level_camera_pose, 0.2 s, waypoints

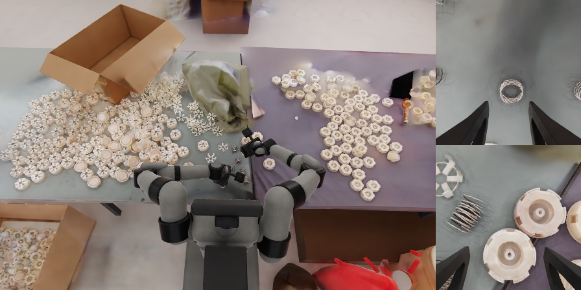R 165 1183 709, -32 82 47, 83 0 56, 73. L 30 1182 505, 9 100 -3, -28 0 -96, 39. Camera 1233, 0 85 52, 100 0 0
R541796427468582547583500556073 L508795376509600497472500404039

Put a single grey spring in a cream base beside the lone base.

L508797376509600497472500404039
